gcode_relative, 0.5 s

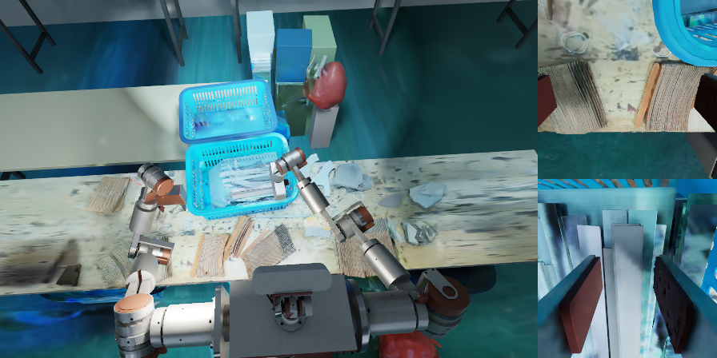R 599 -6 148, 21 6 -97, -97 -12 -22, 31. L 473 428 261, 2 0 -100, 0 -100 0, 84. Camera -82 42 1402, 51 -1 -86, -6 -100 -2

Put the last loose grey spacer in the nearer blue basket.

T1 G91 G1 X-0.5 Y1.3 Z22.2 A0.0 B0.0 C0.0 S30.0
